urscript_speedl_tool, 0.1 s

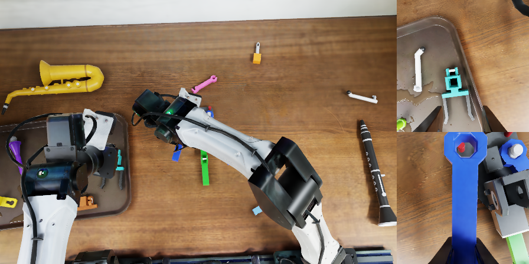R -41 816 316, 8 94 33, 97 1 -26, 16. L -211 717 229, 8 87 48, 98 1 -19, 31. Camera 890, 0 93 36, 100 0 0

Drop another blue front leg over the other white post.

speedl(in_tool([-0.008, -0.003, 0.025, 0.00, 0.00, 0.00]), a=5) # right
rq_move(254) # right
speedl(in_tool([0.000, 0.000, 0.000, 0.00, 0.00, 0.00]), a=5) # left
rq_move(168) # left
